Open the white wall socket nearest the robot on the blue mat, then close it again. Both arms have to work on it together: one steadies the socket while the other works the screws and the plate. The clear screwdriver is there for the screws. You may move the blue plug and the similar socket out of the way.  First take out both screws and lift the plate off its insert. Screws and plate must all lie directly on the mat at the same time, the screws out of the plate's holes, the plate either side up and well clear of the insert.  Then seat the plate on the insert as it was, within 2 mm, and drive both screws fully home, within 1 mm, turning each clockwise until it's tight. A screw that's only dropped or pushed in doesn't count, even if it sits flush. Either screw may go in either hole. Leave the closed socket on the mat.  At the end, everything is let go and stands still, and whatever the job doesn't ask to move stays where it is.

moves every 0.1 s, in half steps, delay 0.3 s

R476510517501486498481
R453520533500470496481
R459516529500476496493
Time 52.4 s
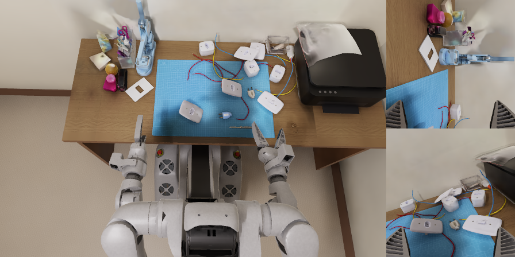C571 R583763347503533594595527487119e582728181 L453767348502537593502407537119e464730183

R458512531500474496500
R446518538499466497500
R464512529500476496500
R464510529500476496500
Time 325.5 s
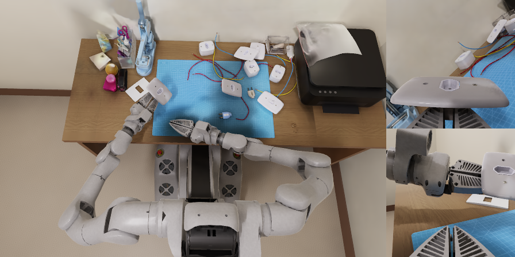C571 R479800364410524537538500592004e618742288 L464792402545516588568557455012e400739255

R478430556493502463500
R472430553495502464500
R470430552496500462500
R470430552493500463500
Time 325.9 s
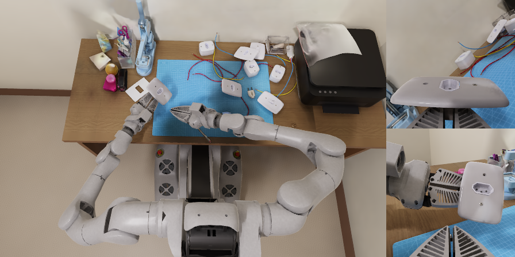C571 R480788375421548537541497591004e619727302 L464792402545516588568557455012e400739255

R471428555495500464500
R470432554496500462500
R465434554495500464500
R459462544498498472500
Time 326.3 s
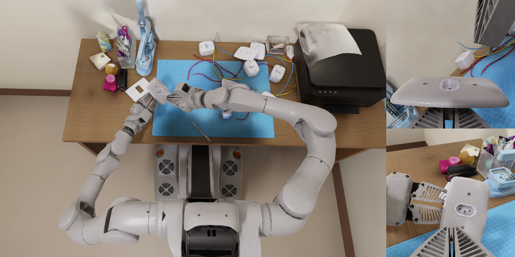C571 R476776385437570535541492591004e603713321 L464792402545516588568557455012e400739255

R457492528502494481500
R468512520502494486500
R476506513500496491500
R483510507500496496500e473484500
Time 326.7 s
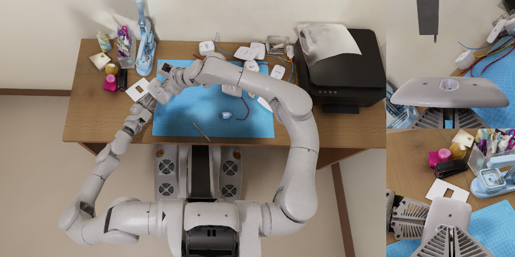C571 R471768395453582532540487591004e580697332 L464792402545516588568557455012e400739255

R489514504504496497500e488492501
R485506504
R487508500
R493510501500498500500
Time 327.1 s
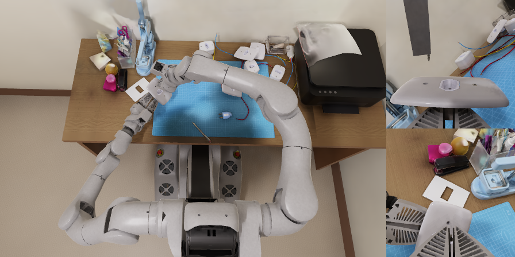C571 R466771398458585532535483592004e569694333 L464792402545516588568557455012e400739255

R493514501
R493514501501498498500
R491514500
R494510499
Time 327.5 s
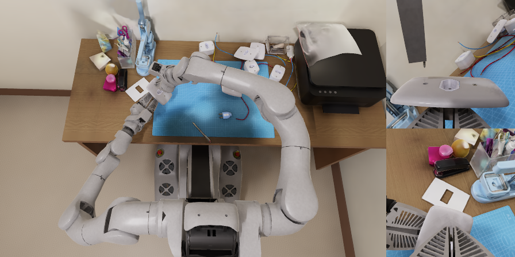C571 R464772399457585532534482592004e568694333 L464792402545516588568557455012e400739255

R496506498
R499504497
R499504497
R499504497
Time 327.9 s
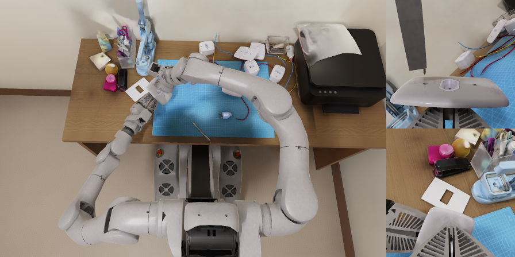C571 R463774399458585533534481592004e567694332 L464792402545516588568557455012e400739255

R499504497
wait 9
L503498499
L505496498
L505496498
L500498500
L496502500
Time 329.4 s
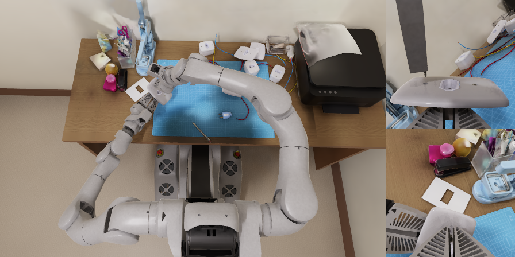C571 R463774399458585532534481592004e566695332 L464791402545516588568557455012e400739255

L493506501
L493508501
L492508503
L492508503
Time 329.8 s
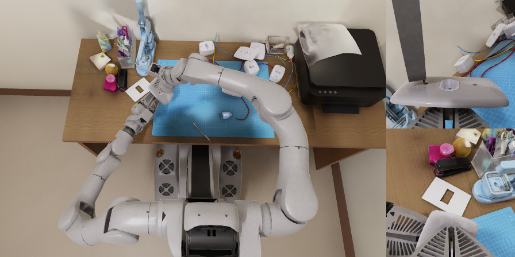C571 R463774399458585532534481592004e566695332 L466790401546515588568557454012e399739255

L495504502
L497502501
hold
hold
hold
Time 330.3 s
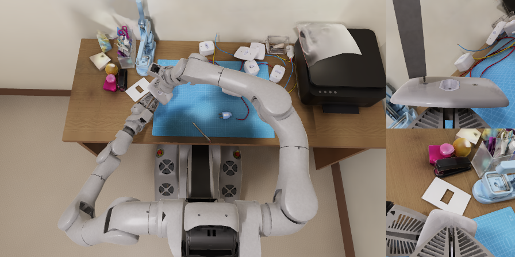C571 R463774399458585532534481592004e566695332 L465790401545516588568557455012e399739255

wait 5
L499500502
L497502501
hold
L499502502
hold
L502496501
L504496500
L504498500
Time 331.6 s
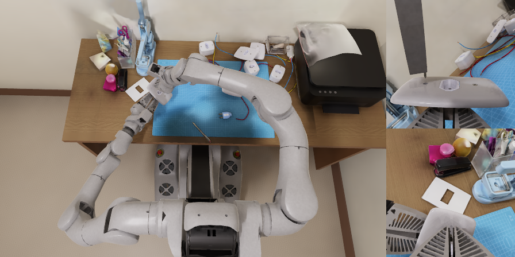C571 R463774399458585532534481592004e566695332 L464791401544517588568557455012e399739255

L503496499
L503496499
L503498499
hold
L503498499
L503496499
L503496499
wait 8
L502498501
L503498499
hold
hold
hold
hold
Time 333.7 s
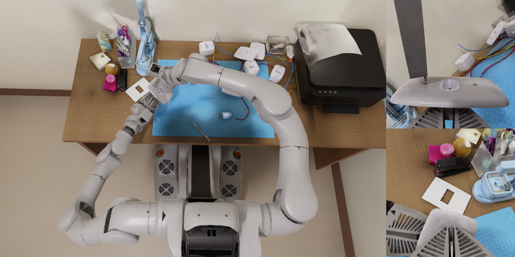C571 R463774399458585532534481592004e566695332 L465790401545516588568557455012e399739255

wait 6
L499500502
L500498500
L500498500
L500498500
L500498500
L500498500
L500498500
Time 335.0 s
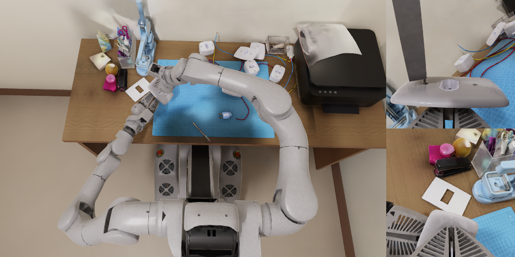C571 R463774399458585532534481592004e566695332 L466790401545516588568558455012e399739255

hold
L500498500
hold
hold
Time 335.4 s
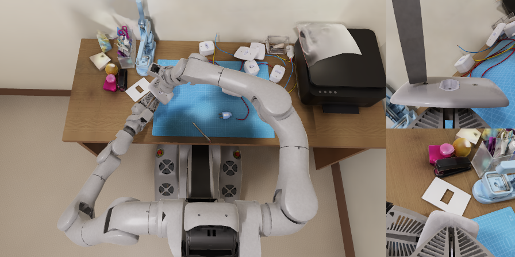C571 R463774399458585532534481592004e566695332 L466789401545516588568558454012e399739254

hold
hold
hold
hold
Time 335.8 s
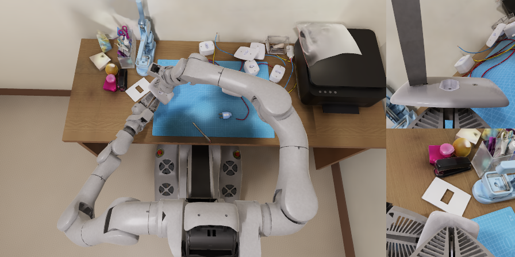C571 R463774399458585532534481592004e566695332 L466789401545516588568557455012e399739254

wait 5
R500500500500498500514
R500500500500498500510
hold
hold
hold
hold
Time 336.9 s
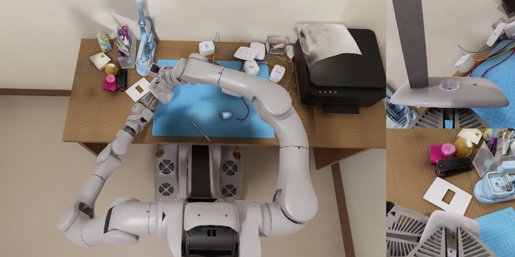C571 R463775399458585532533482593014e567695332 L466789401545516588568557455012e399739254

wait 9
R502502501498498504500
R504504500497498505500
R508506502496496509500
R505510498495494511500
R507510499495496511500
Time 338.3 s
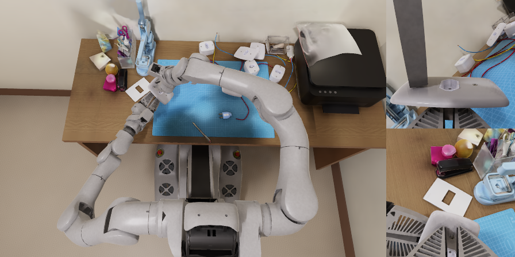C571 R463774399456584531532482593014e568695332 L466789401545516588568557455012e399739254

R505510498496496509500
R504510500497496505500
R501508498
R499504497
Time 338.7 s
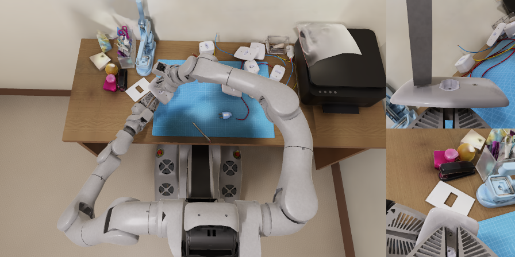C571 R464775400450582528530487594014e573696333 L466789401545516588568557455012e399739254

R499504497
R499504497
hold
hold
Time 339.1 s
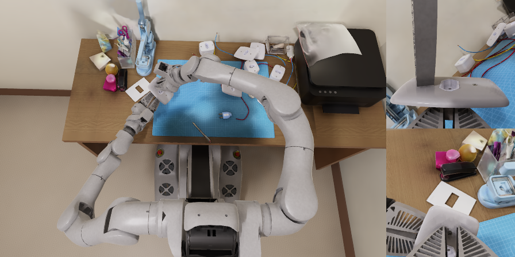C571 R464776400448581526529488595014e575697332 L466789401545516588568557455012e399739254

hold
R500500500500500500495
R500500500500500500495
R500500500500500500495
R502500501500500500495
R502500501
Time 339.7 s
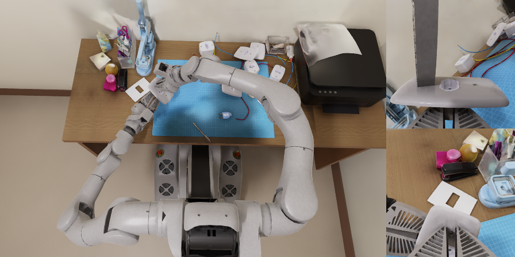C571 R464776399448581526529488595009e575697332 L466789401545516588568557455012e399739254

hold
hold
R500500500500500500509
hold
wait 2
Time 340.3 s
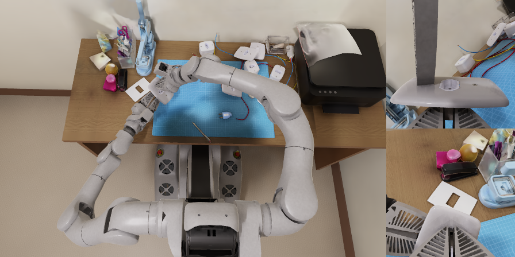C571 R464776399448581526529488595004e575697332 L466789401545516588568557455012e399739254

R500502500497506501500
R500502500494510504500
R500502500483524507500
R500500500475536510500
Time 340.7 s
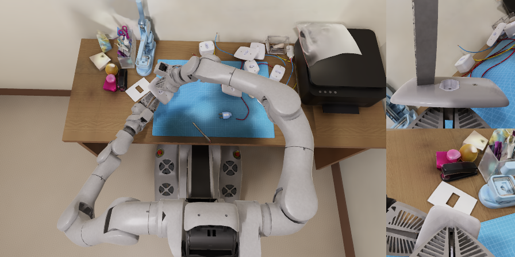C571 R464776399448581526530489595004e575698332 L466789401545516588568557455012e399739254

R503502499474540512500
R501504498474542512500
R501506498474540512500
R500504500474540512500
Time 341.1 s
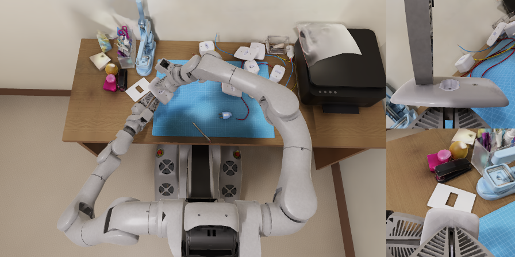C571 R464776399448581526547502588004e573701332 L466789401545516588568557455012e399738254

R500504500483524507500
R500504500495506502500
hold
hold
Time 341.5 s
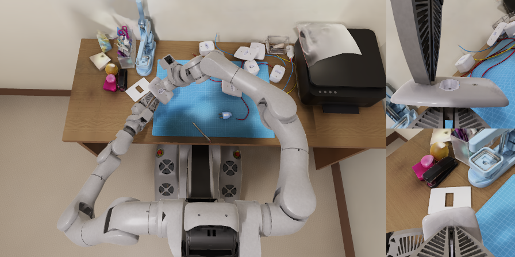C571 R464776399448581526568520571004e571707331 L466789401545516588568557455012e399738254

hold
R500498500500500500514
R500498500500500500510
R497498496
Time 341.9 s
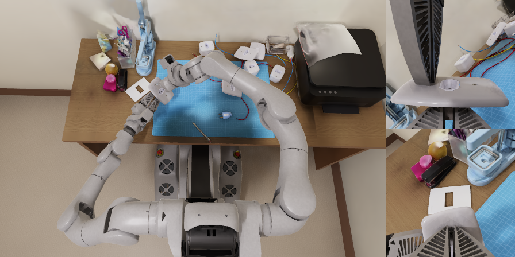C571 R464776400448581526569522569004e571707331 L466789401545516588568557455012e399739254

R497498496
hold
hold
hold
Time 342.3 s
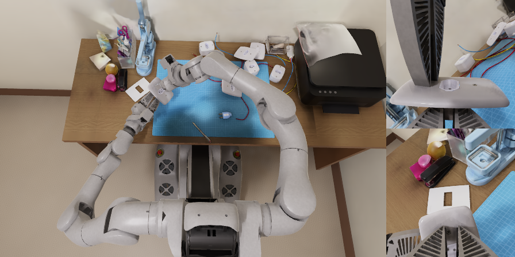C571 R464776400449582526570522568014e571707331 L466789401545516588568557455012e399738254

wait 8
R505490498500500500516
R513480495500500500516
R531466486504500502509
R543454481505502503500
R554472471511504505500
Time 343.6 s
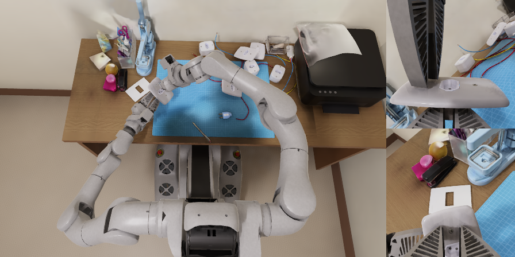C571 R464775399448582526569523568024e573707331 L466789401545516588568557455012e399738254

R559494464518504509500
R561508456517504510500
R561522461519506511500 L499500502505500504490
R557532461521506512500 L498500504507498508490
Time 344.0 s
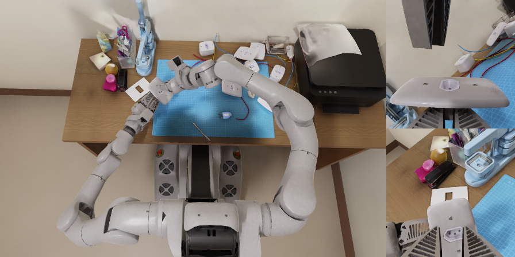C571 R471768395446579530569521569029e584708330 L466789401545516588568557455012e399738254

R550536460519506511500 L502500505507498508490
R549536457519506511500 L502502505507498508490
R549536455521506512500 L499502506507498508490
R547540454516506512500 L499504506507498508490
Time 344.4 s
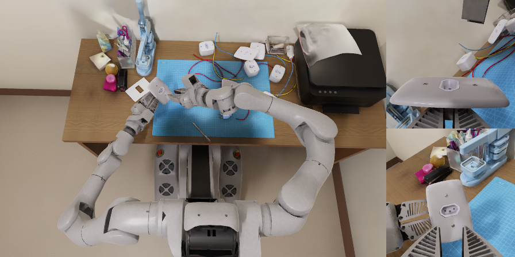C571 R483771385441567544570516570029e608721315 L465789402543515589567561457012e399739254

R547544449514506511500 L499502506507498508490
R551542449519506511500 L499502506507498508490
R547542449516504512500 L499502506507498508490
R548544447516504512500 L501502507509498509490
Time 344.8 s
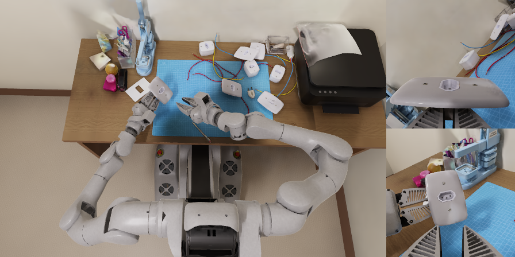C571 R492775378437554556571511569029e623729297 L465790403541513590564567461012e400740255

R549542448519506511500 L501502507509498509490
R545542448516506512500 L502500505507498508490
R546542451516504512500 L502500505507498508490
R549544448519504511500 L499504506506496510490
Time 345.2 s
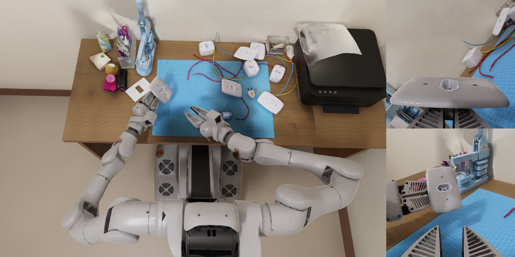C571 R500780371435540565573507568029e632731278 L464790404539511592560572466012e401742256

R547542449517504510500 L497506507506496510490
R544542450516506512500 L494508508506496510490
R544542450518506513500 L491508509506496510490
R538544449516504512500 L491508509506496510490
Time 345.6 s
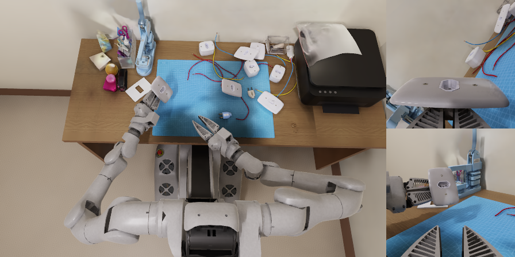C571 R510787361435522572575502567029e635733262 L465789405537507593556578472012e403743257

R528552460514502509500 L491508509506496510490
R517556470510502507500 L493508510505496509490
R509550476508500506500 L491508509505494509490
R503534479506500505500 L492508507504496506490
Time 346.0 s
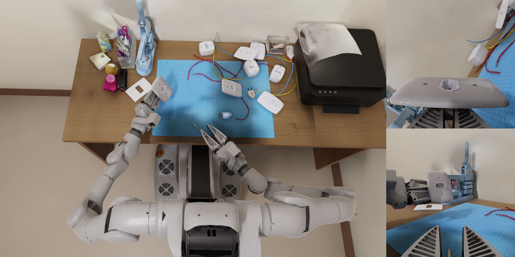C571 R520794353437506577577500564029e631739255 L465790406535504593552582477012e404745258

R498528490 L492510507504496506490
R493524497 L495506506505496509490
R492518498504498502500 L495506506503496508490
R493514497 L492506507504496506490
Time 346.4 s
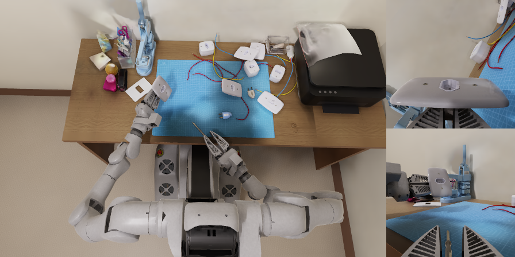C571 R523803350438500578578499562029e625747253 L465790407533502594549585481012e405746259

R491512496 L495506506502498505490
R491504496 L494506504
R493504497 L495506502
R493506497 L495508502
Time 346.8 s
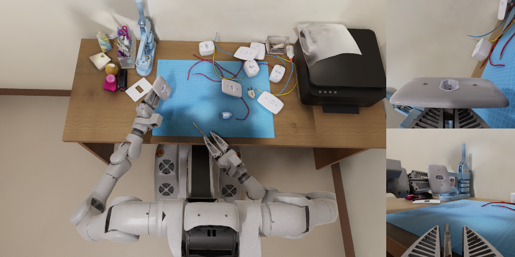C571 R523808350438499578578499562029e622751253 L464790408532500595546588484012e406747259

R493508497 L496508503
R495508497 L496506503
R495506497 L497504501
R495504497
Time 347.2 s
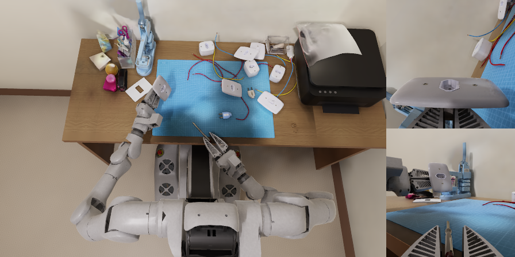C571 R522809350437499578578499562029e620752253 L464790408532501595545588484012e406747259

R496502498
hold
R496498498
R496498498
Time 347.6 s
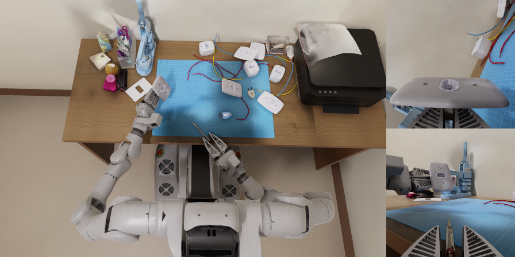C571 R522810350437499578578499563029e619753253 L464791408532501595545588484012e406747260

R496500498
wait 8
R498502499
R497504501500496500500
R497506501
R500504504
R499504502
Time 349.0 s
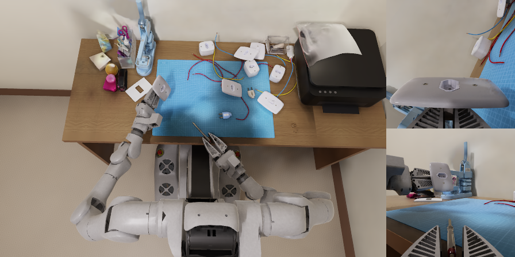C571 R521810350437498577577499563029e619753253 L464791408532501595545588484012e406747260

R499504502497498501500
hold
hold
hold
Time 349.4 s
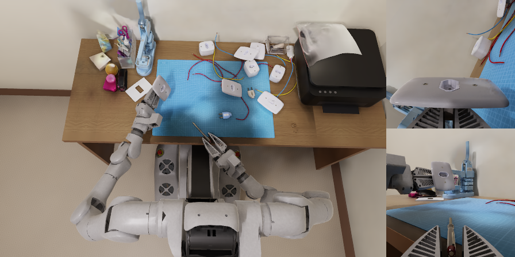C571 R521811350436498577577499564029e618753254 L464791408532501595545588484012e406747260

hold
R501502498500500500470
R500500500500500500470
R500500500500500500489
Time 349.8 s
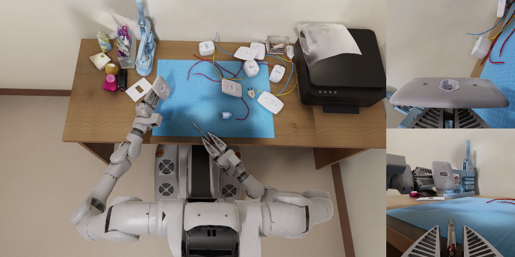C571 R521811350435499576576500565029e618753254 L464791408532501595545588484012e406747260

R498500499500500500490
R500500500500500500490
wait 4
R500476500501500498490
R499452502
R495432506511496486490
R491424514521492475490
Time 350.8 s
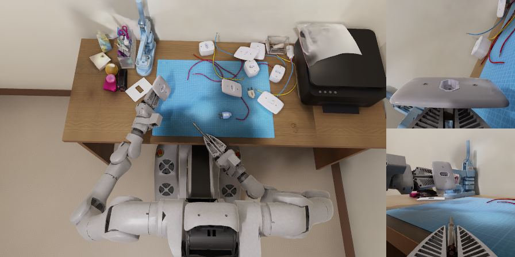C571 R521811350435499576576500565011e620752254 L464791408532501595545588484012e406747260

R491428527532490462490
R489436532538488454490
R487446540546486447490
R484450543550486442490
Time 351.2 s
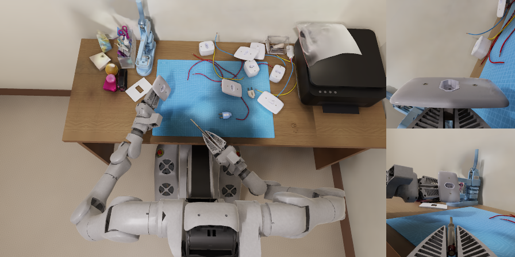C571 R518798351432500573572484567011e628744256 L464791408532501595544588484012e406747260

R481458544552484438490
R479462543552484438490
R481462549553484441490
R480462546553482441490
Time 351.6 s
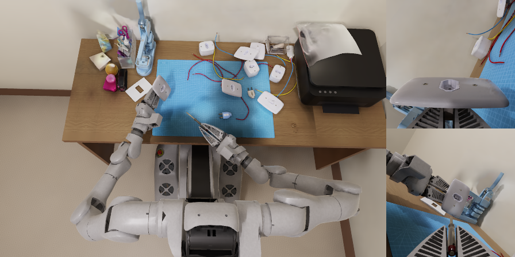C571 R514789357425506566549438561011e634734260 L464791408532501595544588484012e406747260

R480462546554480444490
R479460548555478446490
R477460547556476447490
R476456546557474450490
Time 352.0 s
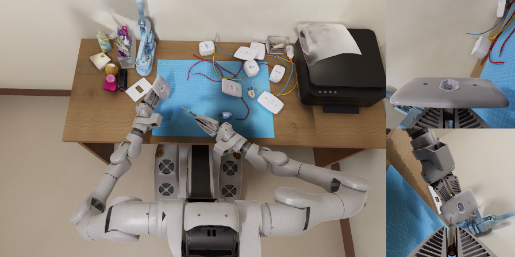C571 R509784364421517559507407536011e636729266 L464791408532501595544588484012e406747260

R474456545557472452490
R473460542557470452490
R473460542557466452490
R475460543556466454490
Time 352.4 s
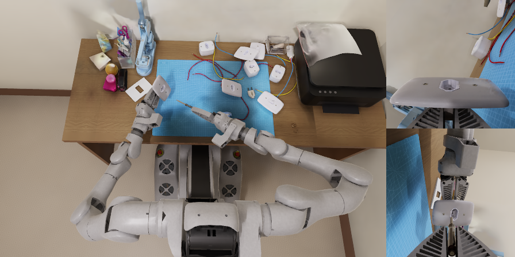C571 R505778372419526552467406494011e635727273 L464791408532501595544588484012e406747260

R474458545556464454490
R473460542556464454490
R472464544559464455490
R469468541558464457490
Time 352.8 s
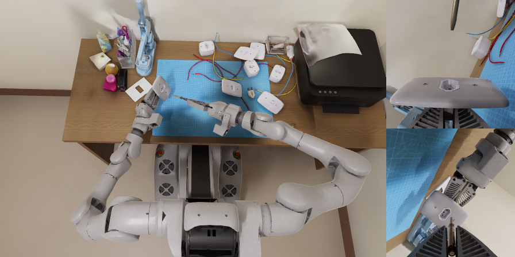C571 R500772380417535544445433450011e632724285 L464791408532501595544588484012e406747260

R467480531553468463490
R468490525551470469490
R473500520542474473490
R476502517535478479490
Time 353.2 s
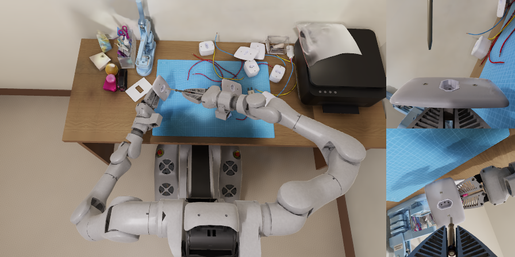C571 R495767388420545540448480417011e627721298 L464791408532501595544588484012e406747260

R479504512529482485490
R481502511525486490490
R486502506502500501490
R489500504480512510490
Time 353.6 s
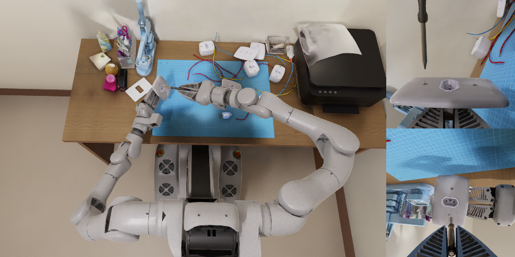C571 R491767392421548539462511408011e623719304 L464791408532501595544588484012e406747260

R496502505472516513490
R498500504474516512490
R499502502480514510490
R499502502485510508490
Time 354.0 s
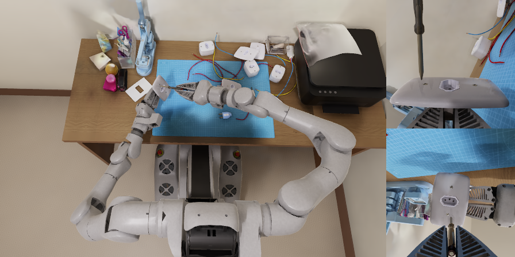C571 R487768392421548539463513408011e621719306 L464791408532501595544588484012e406747260

R501500503491506505490
hold
hold
hold
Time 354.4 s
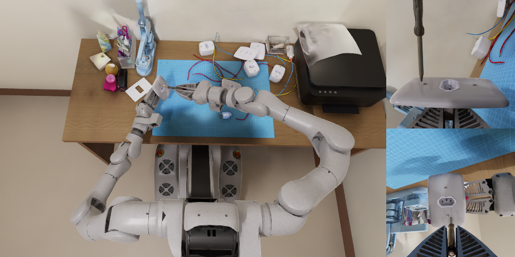C571 R487768392421547538454496411011e621720306 L464791408532501595544588484012e406747260

hold
hold
hold
hold
hold
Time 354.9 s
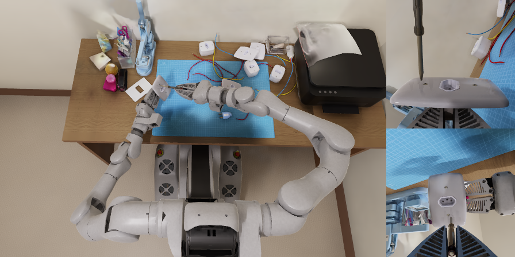C571 R487768393421547539453494412011e620720306 L464791408532501595544588484012e406747259

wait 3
L501498498
L500498496
L499496493
L499496493
L499496493
L498496495
L497498496
hold
